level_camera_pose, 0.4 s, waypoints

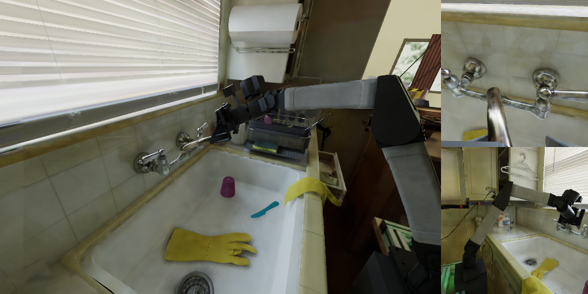R -5 242 578, -88 45 17, 20 2 98, 74. Camera 600, 2 43 90, 100 -5 0
R499561395412545517520502598074

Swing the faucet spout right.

R498563397413546517519501598074
